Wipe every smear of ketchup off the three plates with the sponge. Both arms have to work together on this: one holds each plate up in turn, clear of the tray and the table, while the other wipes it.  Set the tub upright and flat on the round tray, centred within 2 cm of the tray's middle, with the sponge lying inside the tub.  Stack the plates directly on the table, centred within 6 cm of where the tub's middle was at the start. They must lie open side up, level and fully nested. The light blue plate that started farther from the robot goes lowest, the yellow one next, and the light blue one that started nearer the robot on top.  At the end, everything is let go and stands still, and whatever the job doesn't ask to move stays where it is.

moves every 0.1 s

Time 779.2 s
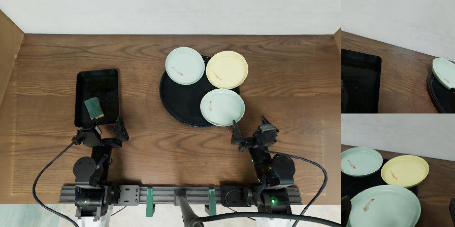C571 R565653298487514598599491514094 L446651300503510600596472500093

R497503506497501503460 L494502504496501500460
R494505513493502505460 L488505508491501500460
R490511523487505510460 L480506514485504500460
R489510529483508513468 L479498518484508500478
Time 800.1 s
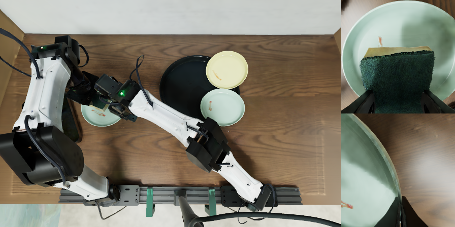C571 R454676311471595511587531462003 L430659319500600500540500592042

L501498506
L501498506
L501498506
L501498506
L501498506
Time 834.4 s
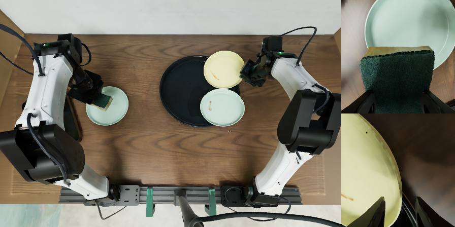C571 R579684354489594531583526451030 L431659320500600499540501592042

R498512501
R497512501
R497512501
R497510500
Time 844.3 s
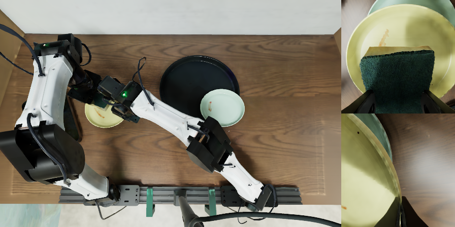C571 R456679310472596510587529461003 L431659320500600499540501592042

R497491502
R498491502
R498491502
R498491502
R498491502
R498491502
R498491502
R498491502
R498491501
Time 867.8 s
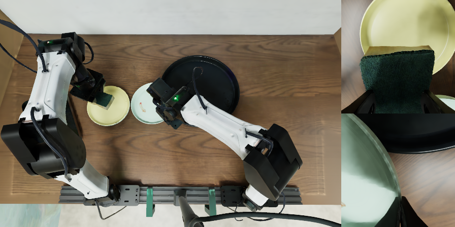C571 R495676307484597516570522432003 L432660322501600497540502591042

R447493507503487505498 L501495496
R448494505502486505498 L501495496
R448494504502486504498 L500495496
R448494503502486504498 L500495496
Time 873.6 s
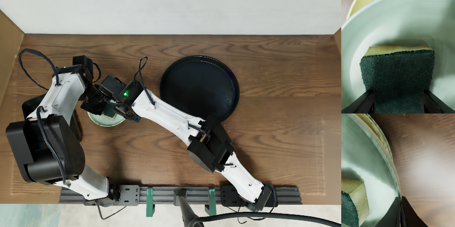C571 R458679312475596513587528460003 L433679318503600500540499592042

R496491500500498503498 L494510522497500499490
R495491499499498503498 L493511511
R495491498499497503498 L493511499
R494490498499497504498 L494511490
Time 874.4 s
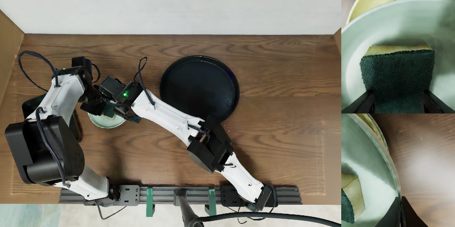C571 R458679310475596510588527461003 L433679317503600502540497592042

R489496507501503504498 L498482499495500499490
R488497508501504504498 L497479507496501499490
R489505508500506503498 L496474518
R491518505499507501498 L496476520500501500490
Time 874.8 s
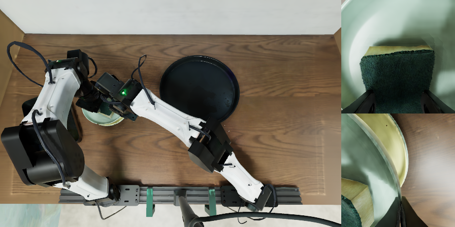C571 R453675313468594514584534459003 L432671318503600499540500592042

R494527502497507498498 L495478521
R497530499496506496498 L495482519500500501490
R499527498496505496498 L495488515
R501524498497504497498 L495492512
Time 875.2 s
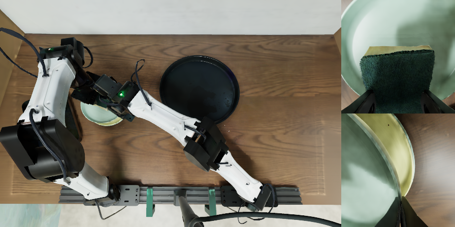C571 R451678313468594514582535454003 L431664322502600501540498592042

R502521499498503497498 L496493511
R502522499498503496498 L496494511
R505525497497502495498 L496495511499500501490
R504526498497502495498 L496496510
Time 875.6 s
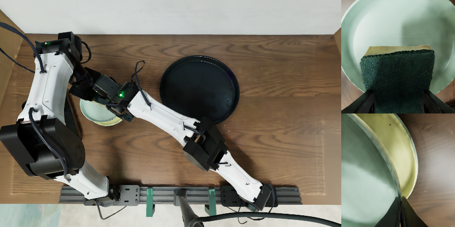C571 R450679313467593514580535452003 L431660324501600501540498592042

R504525498497502495498 L497497510
R504525499498502496498 L497497510
R503522499498502496498 L498499509
R504521498498501496498 L498501507
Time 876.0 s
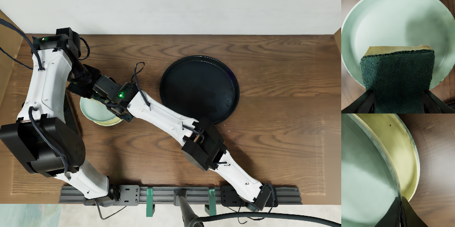C571 R449680314467593514579536450003 L431658325501600502540498592042

R506522497498501495498 L498503506
R506522497498501495498 L498504505
R507522497498500495498 L499504505
R507522497498500494498 L498504505
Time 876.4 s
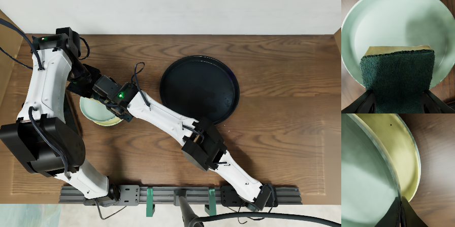C571 R449680314466593515579536450003 L431658325501600502540498592042

R508522497498500494498 L498504505
R508522497498500494498 L499504505
R508522497498500494498 L499504505
R508522497498500494498 L498504505
R508522497498500494498 L498504505
R507521497498500494498 L498504505
R507518497498500495498 L498504505
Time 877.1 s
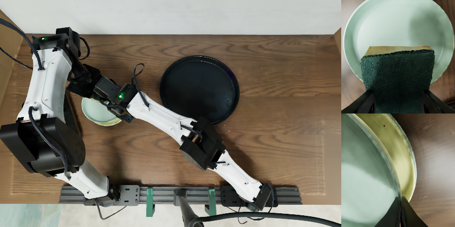C571 R450683313469594513579534449003 L431658325501600501540498592042

R505511498499500497498 L498504505
R504505499 L499504504
R504504499 L499502502
R503502500
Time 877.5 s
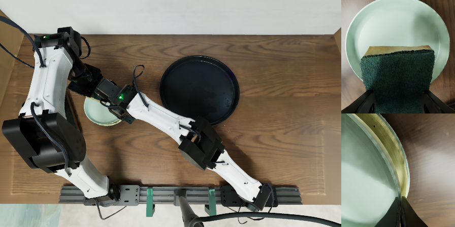C571 R450685313470595512580532449003 L430659326501600500540500592042

R502501500
hold
hold
hold
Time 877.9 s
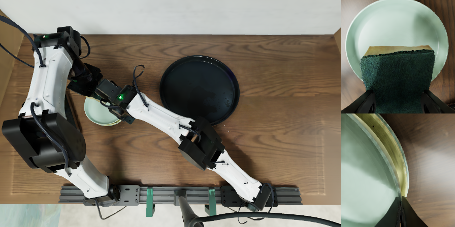C571 R450685313471595512580531449003 L430659327501600500540500592042

hold
hold
R501498501
R500497501
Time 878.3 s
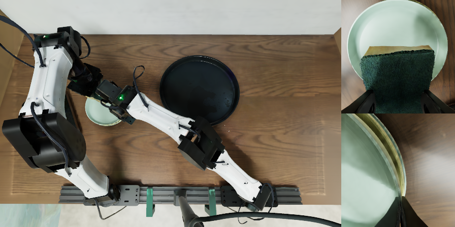C571 R451686313471595512580531449003 L430659326501600500540500592042

R500496501
R499495501
R499496501
R498498503
R497500504501500500498
R497501505
R497502505
R497504505
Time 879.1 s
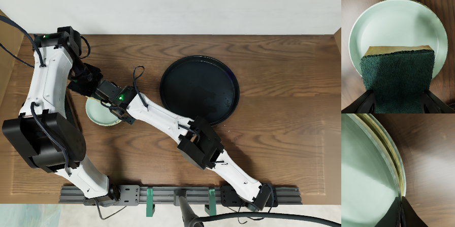C571 R451687313472595512580530449003 L430659326501600500540500592042

R497502504
R497501504
R497499504
R497499504
R497499505
R497499504
R497499504
R497499504
R497499504
R497499505
R497499504
R497499504
R497499504
R497499504
R497499504
R497499505
R497499504
R497499504
R497499504
R497499504
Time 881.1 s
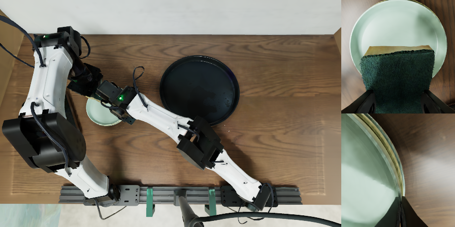C571 R451688313472595512580530449003 L430659326501600500540500592042

R497499504
R497499504
R498498503
R500498502
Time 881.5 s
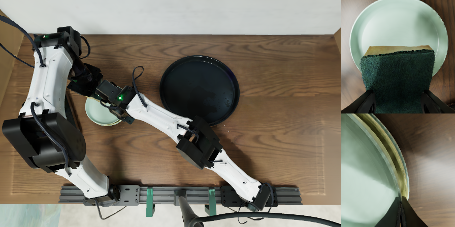C571 R450688314472595513580531449003 L430659326501600500540500592042

R501498502
R501498501
R501499501500500500518
R501498502500500500518
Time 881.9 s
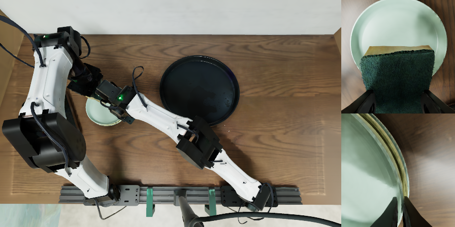C571 R450688314472595513580531449013 L430659326501600500540500592042

R501499501500500500513
R501499501
R502501501
hold
R505490499
R508480497
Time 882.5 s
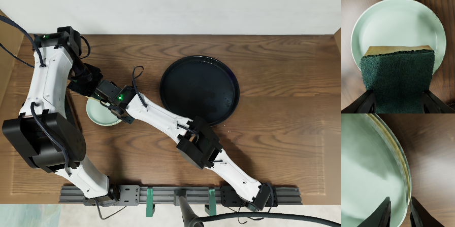C571 R450688314471595513580531449019 L430659326501600500540500592042

R513463495
R515446494
R522437496503500503500
R528434498505500506500
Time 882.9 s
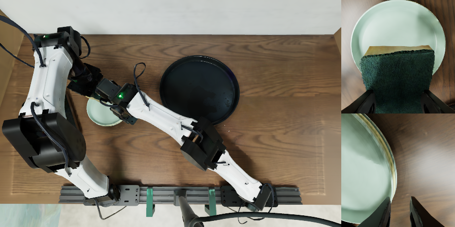C571 R455680310475596511582527449020 L430659326501600500540500592042

R534445496504500505500
R542465497
R549482498
R553489496
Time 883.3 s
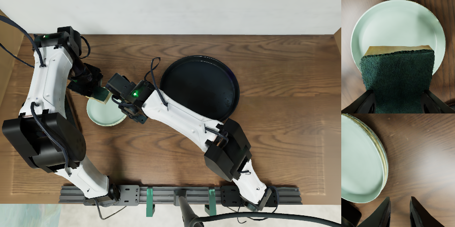C571 R466671309473595514581531450020 L430659326501600500540500592042

R538488497
R536484496
R539485494
R549486492
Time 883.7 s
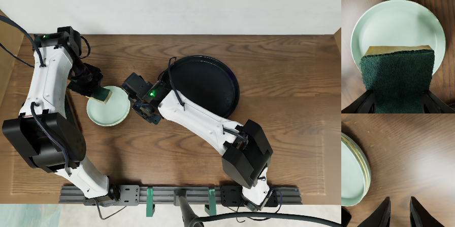C571 R476670308473595514581530450020 L430659326501600500540500592042

R536485495
R536485494
R539488491
R548490490
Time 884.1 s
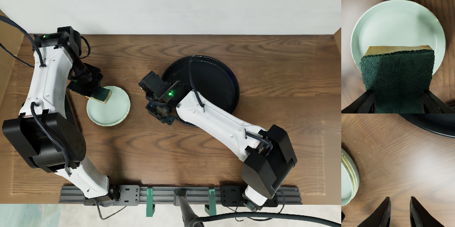C571 R489668307474595514581530449020 L430659326501600500540500592042

R535488494
R535489493
R539491490499498502500
R548492489
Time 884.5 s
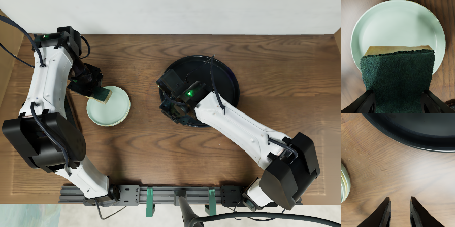C571 R501666307473595515580530449020 L430659326501600500540500592042

R535491491
R534492489499498502500
R538495486498498501500
R548495486497499501500
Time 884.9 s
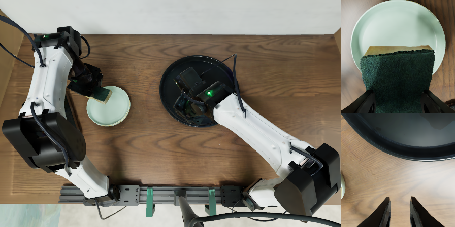C571 R512664307473595516580531449020 L430659326501600500540500592042

R535494487
R534494487498498502500
R537496485498497502500
R547496484498498502500
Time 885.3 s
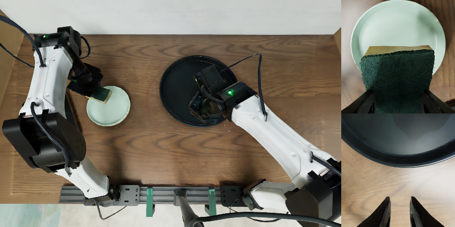C571 R523662306473595515580531448020 L430659326501600500540500592042

R533496485498498502500
R531496485499497502500
R535498484498497502500
R544498483498498502500
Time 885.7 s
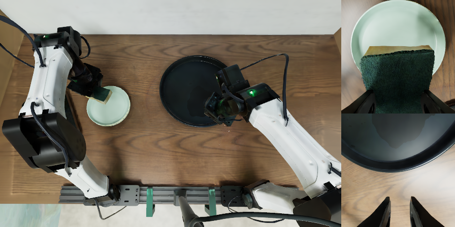C571 R535661305473595516579531448020 L430659326501600500540500592042

R530497485499497502500
R528498484499496502500
R533499483498496502500
R542498482498498502500
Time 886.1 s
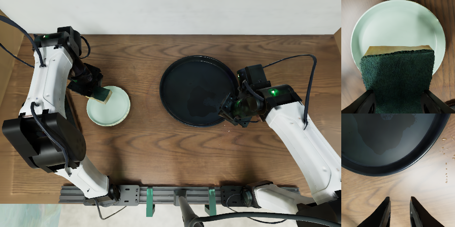C571 R547660303473595515579531447020 L430659326501600500540500592042

R528498485499497503500
R526498485499496503500
R530498483499496503500
R538497484499497503500
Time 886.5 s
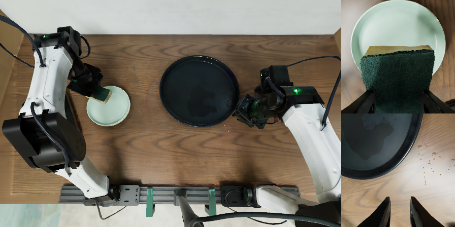C571 R559659301473595514579530447020 L430659326501600500540500592042

R524496487501496503500
R523495488501495504500
R528494488501496504500
R537492489502497504500
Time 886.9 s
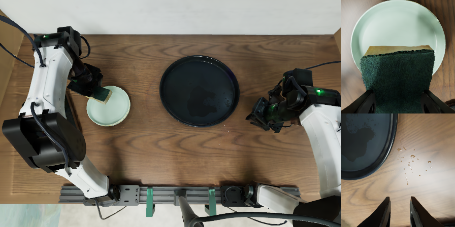C571 R570659298473595512579530446020 L430659326501600500540500592042

R523492494503496503500
R521493495503495503500
R521494494502496503500
R525494495501498503500
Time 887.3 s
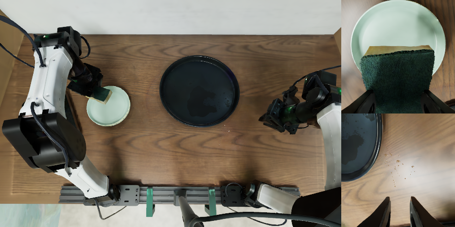C571 R580657297473595513580530448020 L430659326501600500540500592042

R521494496502497503500
R515495496502497503500
R511495496502498504500
R508495496501498504500
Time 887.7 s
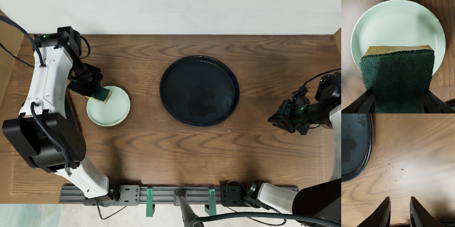C571 R586657296472595513580530449020 L430659326501600500540500592042

R507495497501499504500
R505495497502499503500
R505495497502500503500
R504495496501500504500
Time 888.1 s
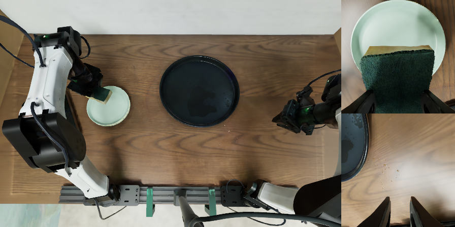C571 R590656296472595513581530450020 L430659326501600500540500592042

R505495496501500504500
R502496497501500504500
R498496498502501503500
R496496498501501504500
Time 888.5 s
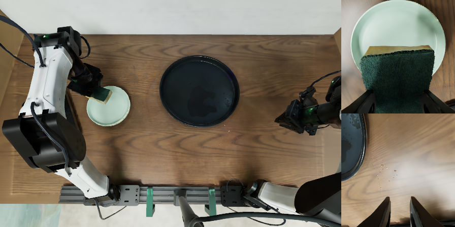C571 R592656295472595513581530450020 L430659326501600500540500592042

R496496498501501504500
R496496498501501504500
R496497498501501504500
R496497498501501504500
R496497498501501504500
R496496498501502504500
R496496497501502504500
R495496497501502504500
R496496498501502504500
R495496497501502504500
R496496498501502504500
R496496498501502504500
R496496498501502504500
R496496498501502504500
R496496498501502504500
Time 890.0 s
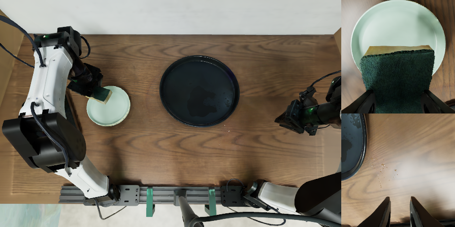C571 R592656295471595513581531450020 L430659326501600500540500592042

R496497498501501503500
R497497499
R498498499
R499498499
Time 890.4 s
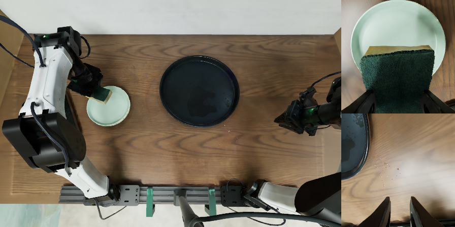C571 R591656295469594513580533450020 L430659326501600500540500592042

R499498499
R499498499
R499498499
R499498499 L500513501500504501490
R499498499 L501526501500508501490
L501540497499512500490
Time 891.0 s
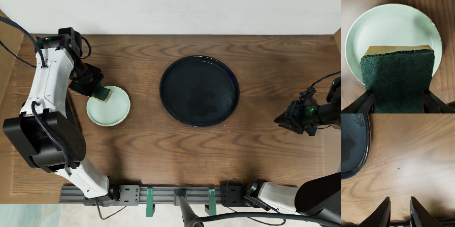C571 R591656295469594513580533450020 L430661328500600502541498591042

L503548492496515500490
L504549492496516500490
L504537492496513500490
L504534491496511500490
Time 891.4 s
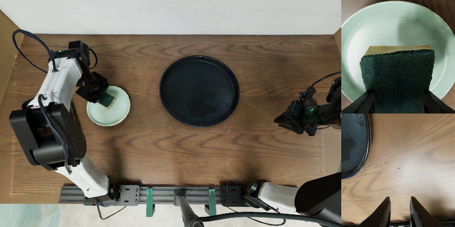C571 R591656295468594513580534450020 L430674328501600501552499585042

L504534493497510500490
L503537493497507500490
L504538490496505500490
L499530493496503500490
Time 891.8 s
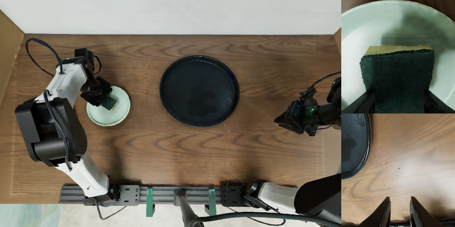C571 R591655295469594514580534450020 L430684328501600502558498582042

L495523497497502500490
L489516503
L485510506
L480506510
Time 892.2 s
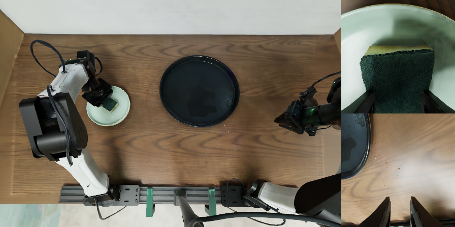C571 R591655295469594514580534450020 L428688330501600500560500580042

L477504513
L477504513
L478504512
L484504507
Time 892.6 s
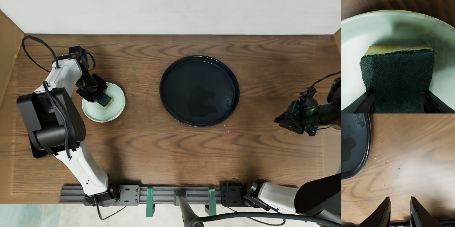C571 R591655295469594514580534450020 L423688334501600501559499580042

L490504503
L496496498
L499487496
L499470497
